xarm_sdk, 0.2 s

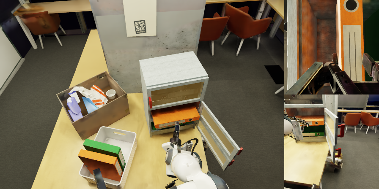R 725 103 268, 99 -12 0, 0 1 -100, 47. Camera 5 207 1389, 66 10 -74, 7 -99 -7
arm.set_servo_cartesian([725.5, 103.2, 268.4, -89.8, 0.6, -97.1])
arm.set_gripper_position(448)

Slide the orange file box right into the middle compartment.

arm.set_servo_cartesian([732.2, 94.2, 256.9, -90.1, -0.2, -100.2])
arm.set_gripper_position(172)
